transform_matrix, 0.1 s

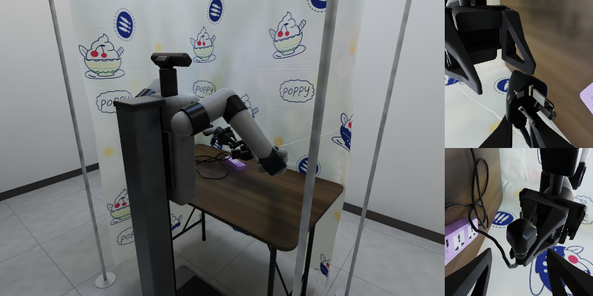R 413 5 159, 23 96 -14, 0 14 99, 51. L 448 39 158, 8 -91 -40, -1 40 -92, 16. Camera -645 -751 628, 73 59 -34, 63 -78 0
right matrix: -0.972 0.005 0.233 0.413 0.231 0.141 0.963 0.005 -0.028 0.990 -0.138 0.159; gripper: 0.051
left matrix: -0.997 -0.006 0.083 0.448 -0.079 0.401 -0.913 0.039 -0.028 -0.916 -0.400 0.158; gripper: 0.016

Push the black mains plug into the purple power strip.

right matrix: -0.975 0.003 0.223 0.413 0.221 0.131 0.966 0.010 -0.026 0.991 -0.129 0.159; gripper: 0.046
left matrix: -0.997 -0.006 0.082 0.448 -0.078 0.402 -0.913 0.039 -0.027 -0.916 -0.401 0.158; gripper: 0.000
